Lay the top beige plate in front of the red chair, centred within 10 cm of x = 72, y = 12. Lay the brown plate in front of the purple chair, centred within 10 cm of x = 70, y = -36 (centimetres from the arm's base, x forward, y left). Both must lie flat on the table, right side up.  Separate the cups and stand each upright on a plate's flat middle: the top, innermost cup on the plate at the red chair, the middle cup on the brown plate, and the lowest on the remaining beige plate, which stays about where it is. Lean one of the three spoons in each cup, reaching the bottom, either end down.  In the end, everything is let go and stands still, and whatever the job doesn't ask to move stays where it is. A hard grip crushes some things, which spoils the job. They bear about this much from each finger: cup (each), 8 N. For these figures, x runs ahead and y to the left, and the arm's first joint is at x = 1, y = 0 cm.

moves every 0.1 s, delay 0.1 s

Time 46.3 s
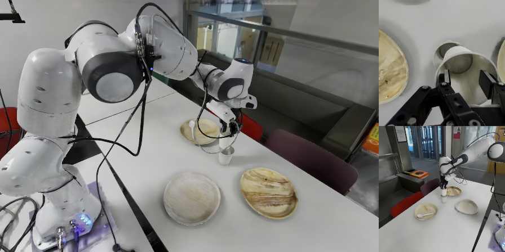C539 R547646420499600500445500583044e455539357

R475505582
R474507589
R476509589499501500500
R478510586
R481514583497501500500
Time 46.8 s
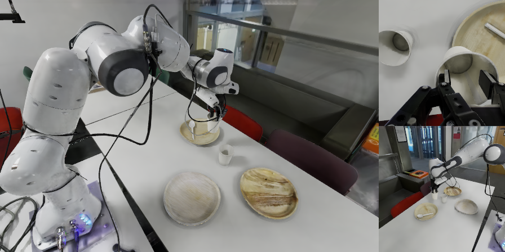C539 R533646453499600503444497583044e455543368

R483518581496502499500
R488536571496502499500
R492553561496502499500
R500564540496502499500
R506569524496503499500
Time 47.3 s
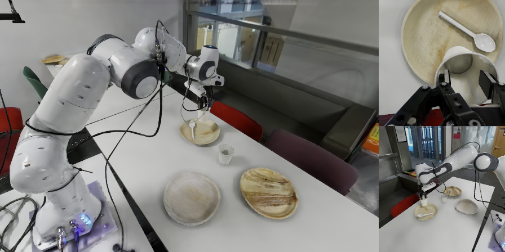C539 R523655479498600502442497582044e457554381

R512558512497503498500
R514545507498503497500
R513531505499502497500
R511523505499502496500
R509516505498502496500
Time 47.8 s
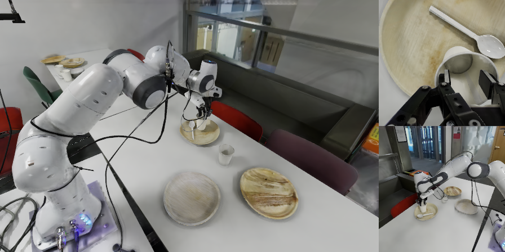C539 R524670480497600501444497582044e460564387

R507512504498502496500
R507510504498502496500
R507509504498501496500
R507509503498501496500
R507510503498501497500
R505509503498502497500
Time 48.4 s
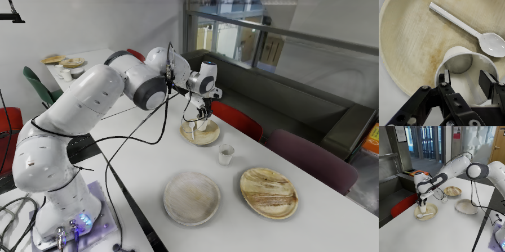C539 R524671481498600501444498583044e461566387

R504507503
R502504502499501499486
R502501501500500500486
R501499499500500500489
R500498498
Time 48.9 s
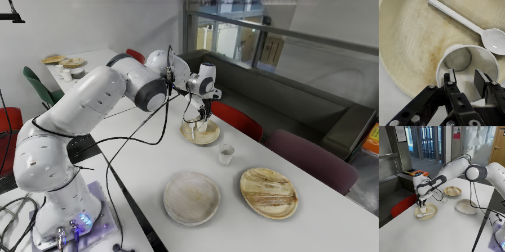C539 R526674482500600500445500583030e461568389

R499498498
R500500500
hold
hold
hold
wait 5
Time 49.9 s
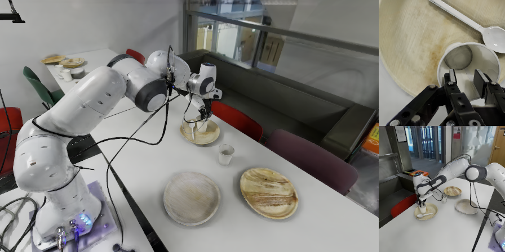C539 R526674482500600500445500584030e461568389

hold
R496494498
R492490497
R491484496
R490479495
R490481494500500500514
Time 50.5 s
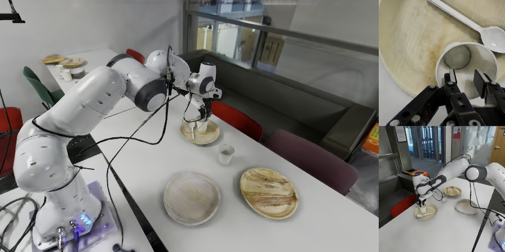C539 R526673483501600500445500583030e460568389

R490486493500500500514
R490491493500500501511
R490495493
R491496493
R491496493
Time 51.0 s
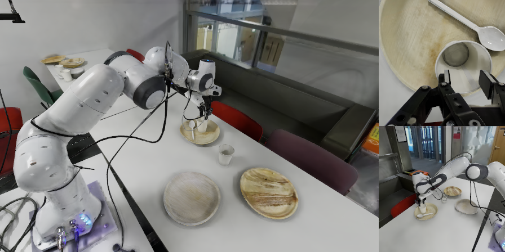C539 R525670483502600500444501583044e459565389

R492496494
R493497495
R495499497
R496501500
R499502502
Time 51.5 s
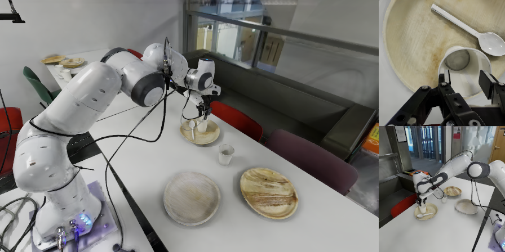C539 R523668480501600499444501583044e459563388

R500502504
R501502504
R502501503
R502501502
R502501502
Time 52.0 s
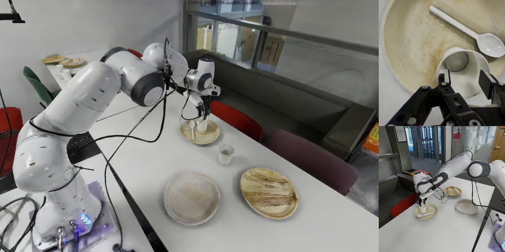C539 R523668481500600500445500583044e459563387

R501501502
R501501501
R501501501
R501501501
R501501501
R501501501
R501501501
R501501501
R502506501
R502511502
R502510502
R503511501
R503510501
R504510501
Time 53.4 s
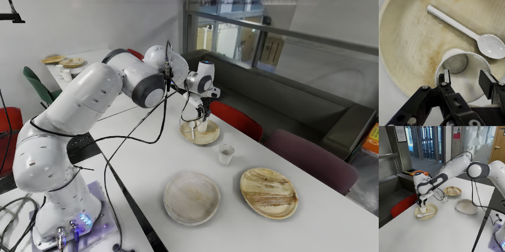C539 R523672481500600500445499583044e460564388

R504508500
R504507500
R504506500
R504506499
R504507499
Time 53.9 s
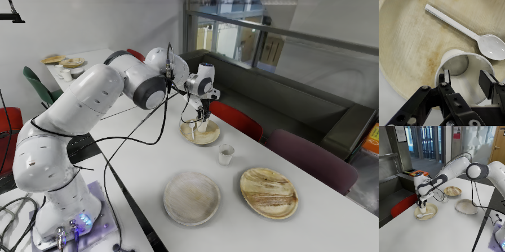C539 R523674481499600501445499583044e460565388

R504506499
R504505499
R503504499
R503503499
R503503499
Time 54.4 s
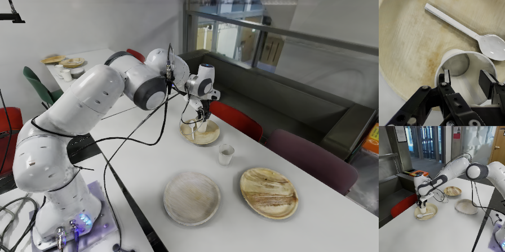C539 R523675481499600501445499584044e460566388

R502502500
R501502500
hold
hold
hold
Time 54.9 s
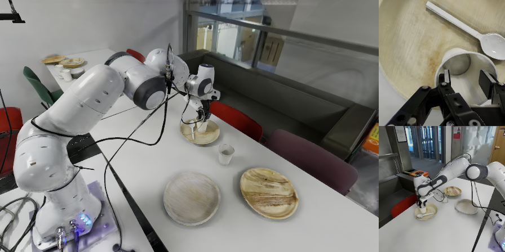C539 R524675481500600500445500583044e460566389

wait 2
R499496497
R497491495
R497491495
R497491495
R497491495
R497492495
R497492495
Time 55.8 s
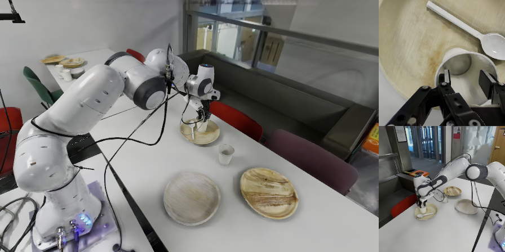C539 R524675481501600500445500583044e460566389

R497493495
R497494496
R497497498
R498499500
R498501502
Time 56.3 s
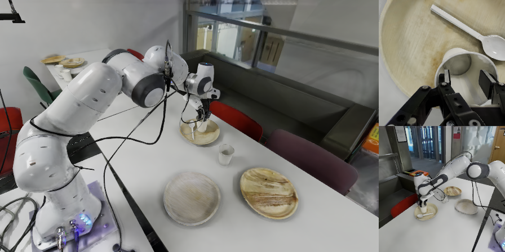C539 R523673480501600499444501583044e459564388

R499502502
R499501502
R500501503
R501501503
R501501502
R501501502
R501501502
R501501502
R501501502
R500502501499501503500
R500503500499501506500
R500504499498501507500
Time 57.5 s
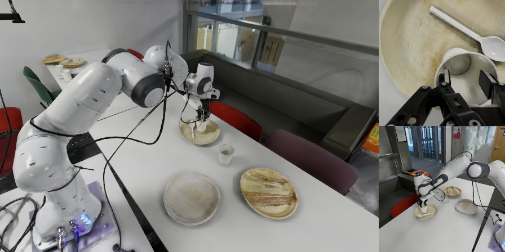C539 R523673480500600500445500584044e460564388

R500505498497500507500
R500506499498499506500
R499507501499498505500
R498505501499497504500
R498503500499497503500
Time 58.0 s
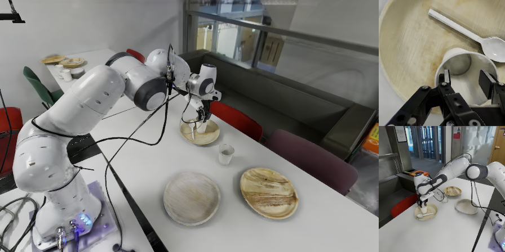C539 R523675479496600499447499585044e461567388

R498500500499497503500
R499500499499497503500
R499500499499497503486
R499500499499497503486
R499500500499497502489
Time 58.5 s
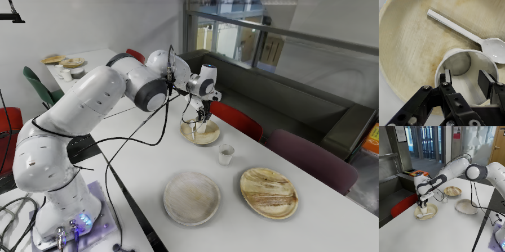C539 R523675479494600498446498584031e461568388

hold
hold
R500500500
hold
hold
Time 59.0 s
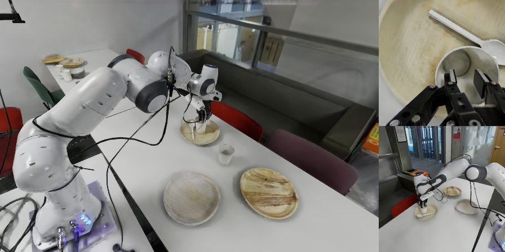C539 R523675479493600498445498583030e461568389

hold
R500488500
R500476500
R502462493
R504451486
R513458461500502499500
R522470438500503498500
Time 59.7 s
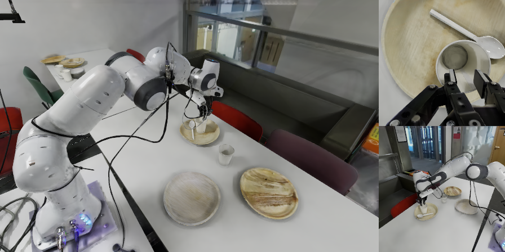C539 R525665479493600499445497584030e461564386

R528484417500504498514
R530492406500504497514
R529495405500505496511
R527495406500505495500
R525493408500504495500
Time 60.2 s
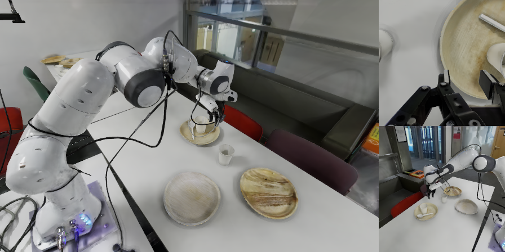C539 R538661453494600499449498586044e462554374

R524492410500504495500
R522496416501504495500
R520501422501504495500
R511513445501503496500
R503523465501501496500
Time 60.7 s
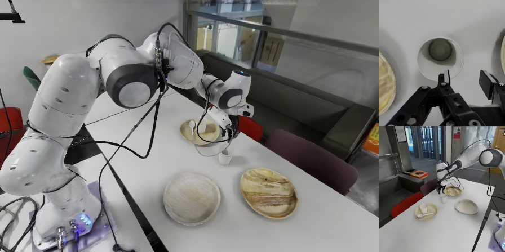C539 R552661420497600500455499589044e462547362

R496519484500500497500
R494512494
R497505498
R500501497500500497500
R501500497501500497500
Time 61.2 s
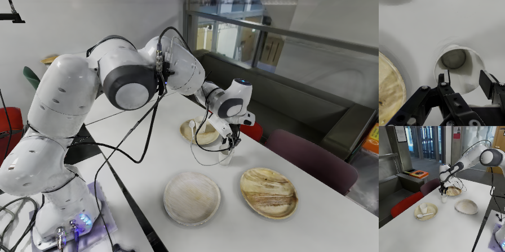C539 R551666418498600500454499589044e462547360

R500500495
R499499495
R498498496
R498497497
R498497499
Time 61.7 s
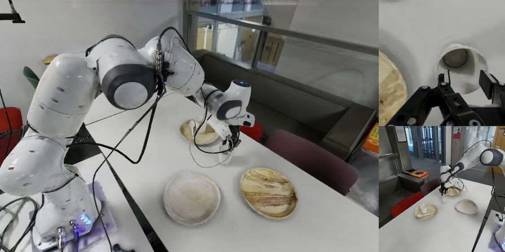C539 R551666416500600500455499589044e462546360

R499498500
hold
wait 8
R503509501
R504515501
R505516501
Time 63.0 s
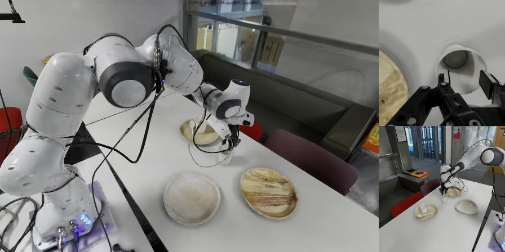C539 R550666416500600500454500589044e461545360

R505518502
R505516502
R505514503
R506513502
R506510502
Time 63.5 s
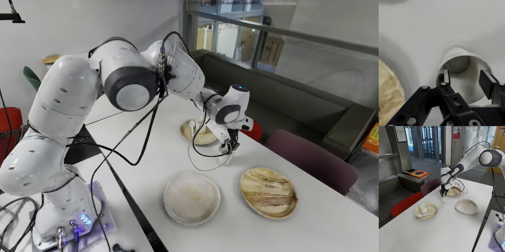C539 R550672416499600501455499589044e463548360

R506509502
R506509502
R506509502
R506510502
R506509501
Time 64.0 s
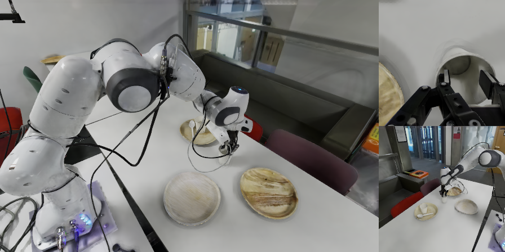C539 R550674416499600501455499589044e464549360

R505508501
R505507501
R505506501
R505505501
R506504501
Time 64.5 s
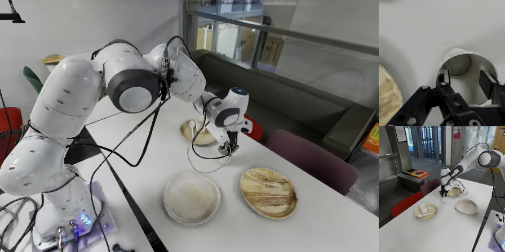C539 R550675416499600501455498589044e464549361

R505504501
R504503501
R502503500
R501502499
hold
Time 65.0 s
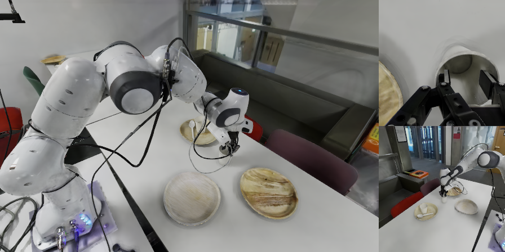C539 R552675417500600501454499589044e465550361

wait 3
R499491499
R499480499
R499462499
R498445499
R495432499
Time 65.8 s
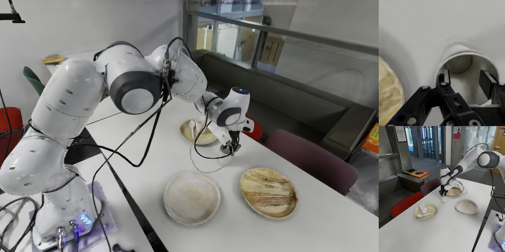C539 R554671417501600500454500589044e463549361

R492425500
R488433501
R487445502
R486464501502500503500
R487478501502500503500
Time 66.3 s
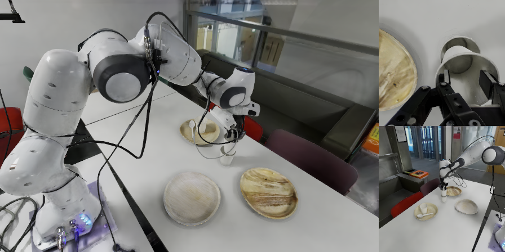C539 R555653416503600498455503589044e458542360

R488487502502500503500
R487490502502499504500
R488490502502499504500
R488490502502499503500
R490490502502499502500
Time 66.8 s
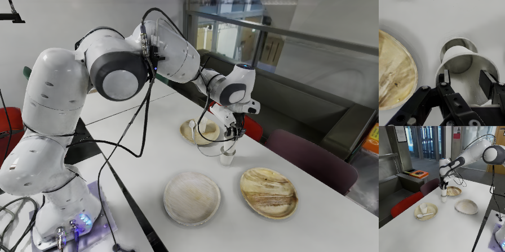C539 R553651417501600499456502590044e457541360

R493491500
R495494498
R496498497
R498501498
R499502499
